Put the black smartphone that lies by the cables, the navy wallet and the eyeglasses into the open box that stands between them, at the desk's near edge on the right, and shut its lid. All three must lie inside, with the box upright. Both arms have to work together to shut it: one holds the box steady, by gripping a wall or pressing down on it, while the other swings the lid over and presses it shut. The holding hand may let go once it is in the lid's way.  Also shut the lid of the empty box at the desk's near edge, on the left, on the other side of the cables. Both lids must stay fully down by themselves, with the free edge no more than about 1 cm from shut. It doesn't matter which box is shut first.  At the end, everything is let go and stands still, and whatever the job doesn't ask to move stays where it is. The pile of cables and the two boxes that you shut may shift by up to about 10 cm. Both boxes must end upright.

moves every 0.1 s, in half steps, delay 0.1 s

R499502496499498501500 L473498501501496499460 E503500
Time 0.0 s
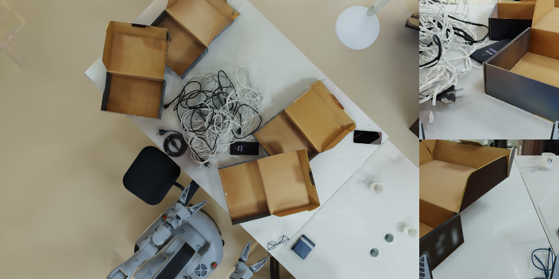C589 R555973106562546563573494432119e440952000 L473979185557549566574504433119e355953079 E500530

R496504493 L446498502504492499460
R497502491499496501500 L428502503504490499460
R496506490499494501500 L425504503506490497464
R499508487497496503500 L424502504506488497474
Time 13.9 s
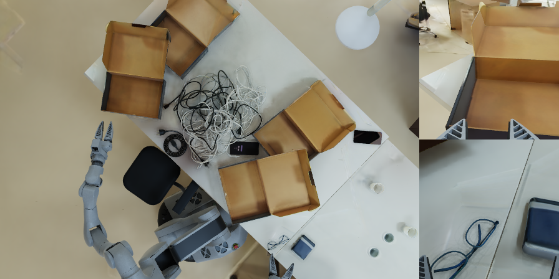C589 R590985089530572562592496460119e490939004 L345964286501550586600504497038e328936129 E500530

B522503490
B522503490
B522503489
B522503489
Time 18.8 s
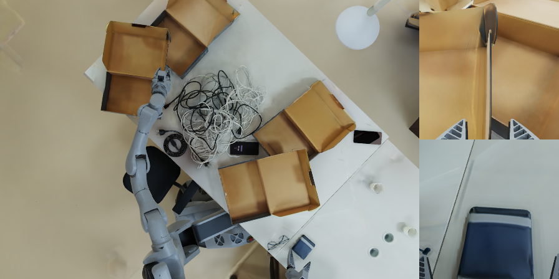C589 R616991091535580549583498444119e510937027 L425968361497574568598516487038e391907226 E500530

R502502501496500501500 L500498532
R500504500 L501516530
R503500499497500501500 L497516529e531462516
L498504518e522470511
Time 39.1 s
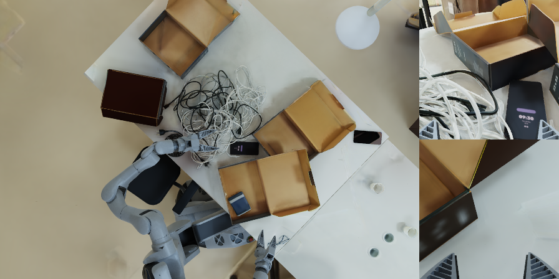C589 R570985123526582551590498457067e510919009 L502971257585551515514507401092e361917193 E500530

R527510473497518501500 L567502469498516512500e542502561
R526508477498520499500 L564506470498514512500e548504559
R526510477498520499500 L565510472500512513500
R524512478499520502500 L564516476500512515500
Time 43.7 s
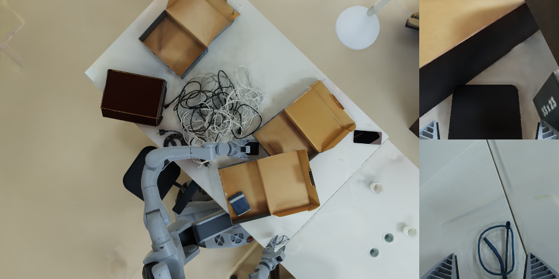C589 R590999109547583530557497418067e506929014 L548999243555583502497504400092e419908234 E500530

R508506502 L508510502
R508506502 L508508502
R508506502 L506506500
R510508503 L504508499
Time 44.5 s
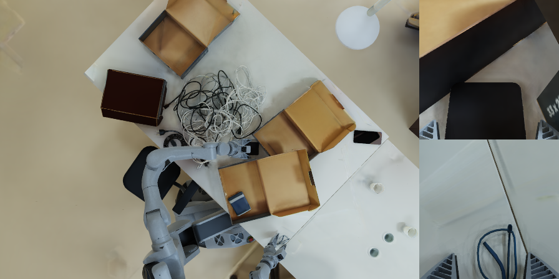C589 R592999110547583530557497418067e507931016 L549999244555583502497504400092e420910234 E500530

R508504500 L502504501
R506500502 L502504501
R504498499 L500504500
L502504501
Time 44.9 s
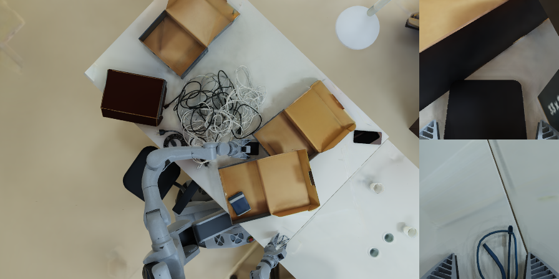C589 R592999111547583530557497418067e507931017 L549999244555583502497504400092e420910234 E500530

L500504500
R500500500 L500500500
hold
hold
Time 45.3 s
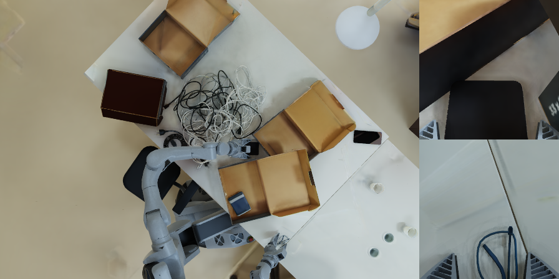C589 R593999111547583530557497418067e507931017 L549999244556583502497504400092e420910234 E500530

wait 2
R500500500500500500460 L500500500500500500467
R500500500500500500460 L500500500500500500467
R500500500500500500471 L496498499500500500483
R500500500500500500480 L497496497500500500483
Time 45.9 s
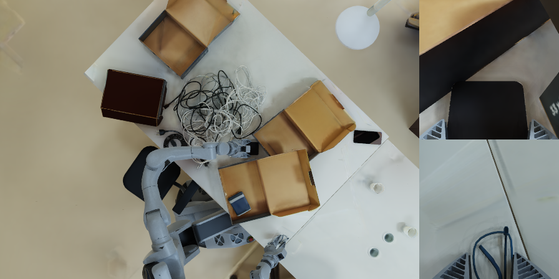C589 R593999111547583530557497418040e507931017 L549999244556583502497505400077e420910234 E500530

R500500500500500500480 L499498497500500500483
R500500500500500500480
R500490500 L500494494500498500490
R500480500501498498490 L501490490500494500490
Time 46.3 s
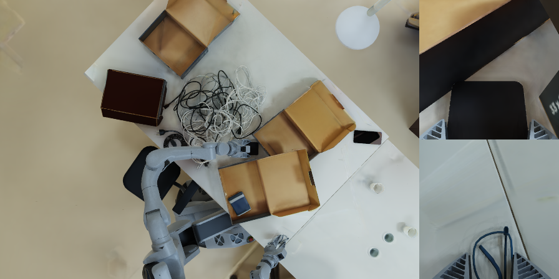C589 R592999111547583530557497418040e507931017 L549999244556583503497505400077e419910233 E500530

R502472501 L507490485498490499490
R504470499 L510492480498488499490
R498468508503494497490 L508476482499494497490
R489464515504490495490 L505458485e494476506
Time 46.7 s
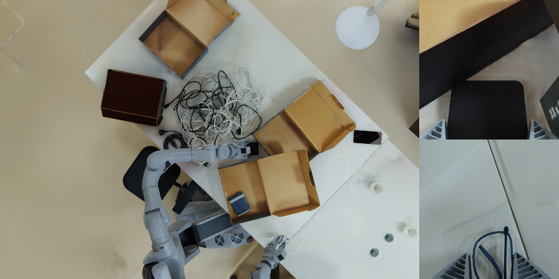C589 R592999111547583531558497419040e508930016 L549999243555583507504505400077e419913232 E500530

R484466516502490494490 L491442495499502496490e474456509
R484472516501490496490 L478430504502502492490
R489482509503494499490 L479458500502502494490
R491482508503494497490 L472474489499502497490
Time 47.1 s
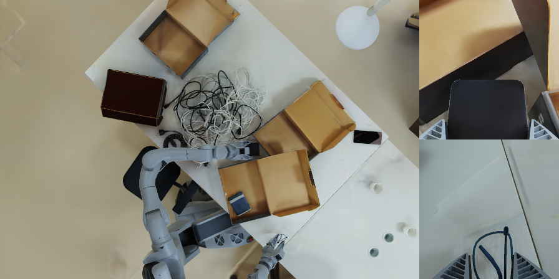C589 R589995115547581536563497423040e507928014 L548990243559581507504505400077e413908233 E500530

R490482512503494497490 L473458492500502494490e458474495
R492482512501494496490 L473462492500504494490e458472495
R495486509 L476484488
R496486507501496498490 L482486492
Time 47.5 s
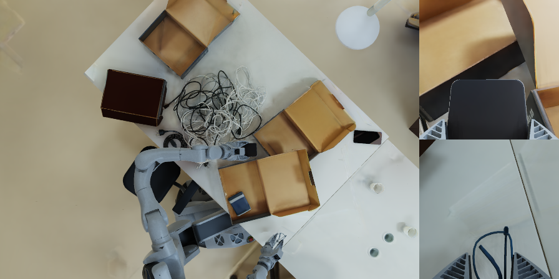C589 R586992117547579539566497425040e507927012 L543982242562578506503505400077e406905232 E500530

R496486505501496498490 L487478494499502497490
R498486506501496498490 L490480493
R498488506501496498490 L489488494501500498490
R501488504 L492488498e484484497
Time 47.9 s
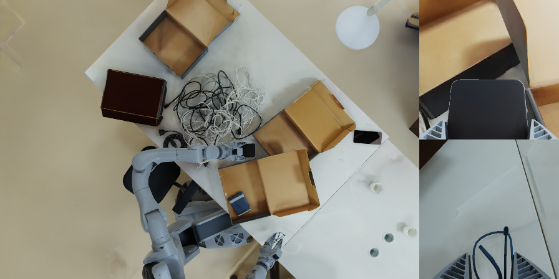C589 R585991118546579540568497427040e507926012 L541978242563577505503504400077e403904231 E500530

R501488503501498498490 L492490498501502498490e485480500
R501488503501498496490 L492488498
R501490504 L494488500
R499492504503498499490 L496488499501500498490
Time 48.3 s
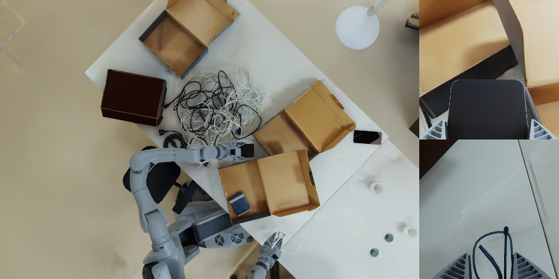C589 R584990119547578541569496428040e507926012 L539976242564577505502504400077e400902231 E500530

R502494501 L499492497
R504496499 L499498497
R504496499
R504496499
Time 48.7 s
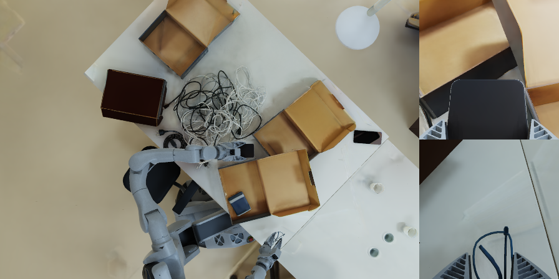C589 R584989120546578542570497429040e507926011 L539975241565576505502504400077e399902230 E500530

R504496499
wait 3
R485488514500488500490 L504492480501500496490
R470478530500476500490 L508486461500500494490
R462468540501468498490 L509486446498500493490
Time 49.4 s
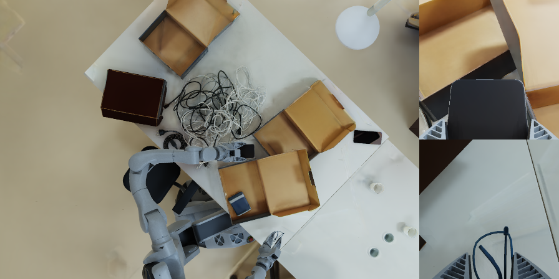C589 R582988122544578545574498432040e507925011 L540974239566575506503505400077e399903230 E500530

R458464546501464498490 L510484449
R473476527501478498490 L507490464e497488501
R472478529501478498490 L507490464499500496490e497482503
R458474541500468500490 L507490456
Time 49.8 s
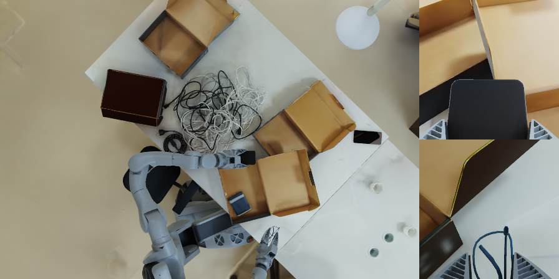C589 R575982129535577554586497449040e510922012 L541971231568573506503505400077e398905229 E500530

R468480530498476499490 L504496461
R471480533499476497490 L508494463499500497490
R458480546500468500490 L511492453
R471482533500478500490 L509494463e509490505
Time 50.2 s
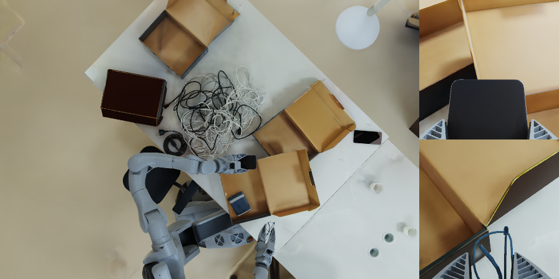C589 R567978137524577560594497467040e513921014 L542970224569572507504505400077e398905229 E500530

R477484535498480499490 L508494467499498502490e516482509
R464486547498470499490 L506502454500496506490
R464482560498466499490 L509502446500498506490
R468482561498466499490 L511502453501498504490
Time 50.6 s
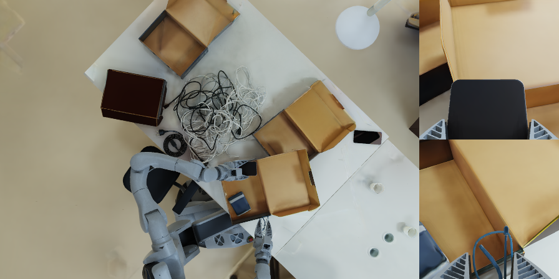C589 R560975145512577563599497486040e519920020 L542971215566574507506504400077e402902231 E500530

R471488564498468499490 L509512457500498506490
R478490571499470497490 L510520461500498508490e546492512
R482498572497474497490 L510526476500500506490e541510509
R484502572494476498490 L516522484501500504490
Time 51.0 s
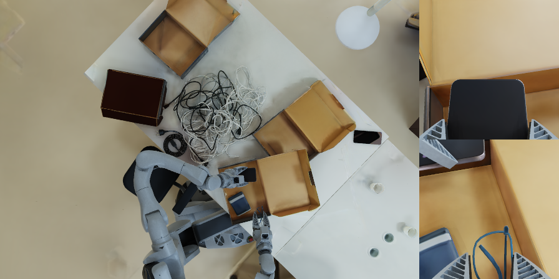C589 R554975157498579562600496508040e526918031 L542978206561579507507504400077e410899234 E500530

R485508573494476498490 L510538495500498506490
R487508574496476499490 L511536506e520538498
R487518567496478499490 L509538511501498503490e511554493
R490528560494480498490 L501550498498500506490
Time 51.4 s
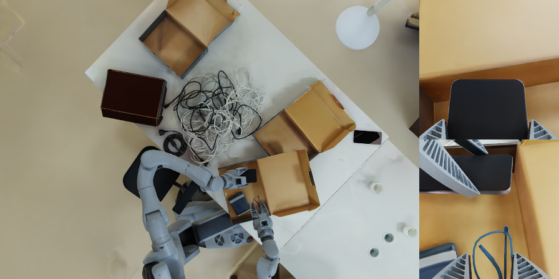C589 R551979170488581557597497524040e532916046 L543986205558581508506505400077e415902234 E500530

R492546539496486499490 L506542502
R497556524499492497490 L503540503499498502490
R498566508 L502536501
R494570500 L506528502
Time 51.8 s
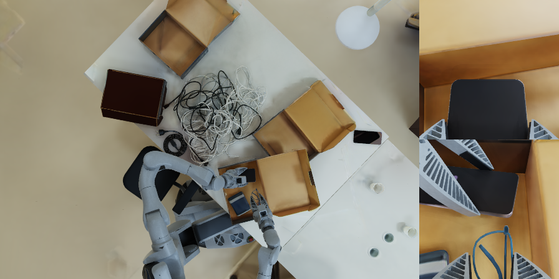C589 R551988177485582554594496533040e533917054 L543995205556583508506505400077e417908234 E500530

R496560499 L504522501
R496550499 L500520500
R498536499 L500518500e499518496
R497530497 L500516500e499516496
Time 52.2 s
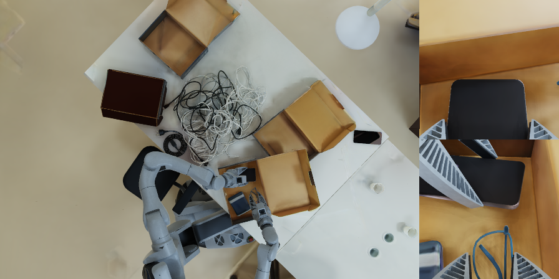C589 R550998177484582554594496533040e531921055 L544999205556582508507505400077e417911233 E500530

R499524497e491516503 L499514497
R499522497e491516503 L496512499
R496514501 L498510499
R498510499 L497510501
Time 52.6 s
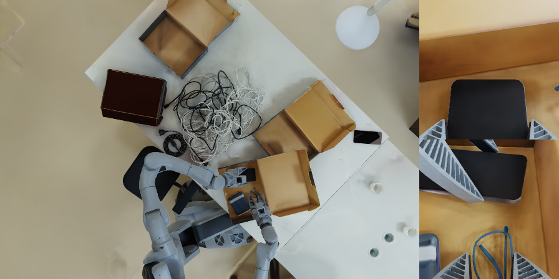C589 R550999177485583554594496533040e529923055 L544999205556582508507505400077e417913232 E500530

R500504500500500500516 L497508501499500502518
R500502500500502500516 L497506501499500502518
R500502500500502500514 L498504499499500502514
L498506499
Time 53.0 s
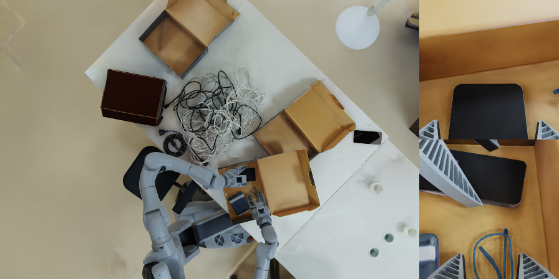C589 R550999177485583554594496533053e529924055 L544999205556582508507505400092e417913232 E500530

R499474497 L496478499
R498448499 L498450499
R504424501 L504426501502500494500
R504416499 L502418501502500492500
